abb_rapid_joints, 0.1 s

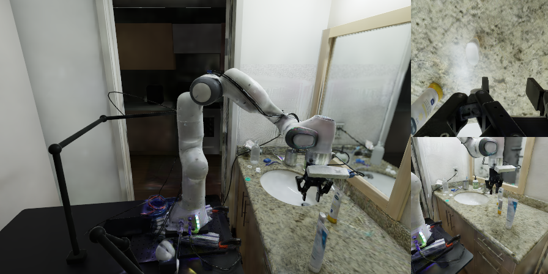R joints 5 -2 -26 -130 -4 128 -94, 477 -191 170, 0 -4 -100, -96 28 -1, 50. Camera -60 -880 704, 13 94 -33, 99 -13 0
MoveAbsJ [5.0,-2.4,-25.8,-129.9,-3.6,127.9,-93.5], vmax, fine, tool0;
g_MoveTo 49.5;

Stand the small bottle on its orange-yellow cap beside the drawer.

MoveAbsJ [4.4,4.2,-26.8,-123.9,1.5,127.7,-106.0], vmax, fine, tool0;
g_MoveTo 49.7;
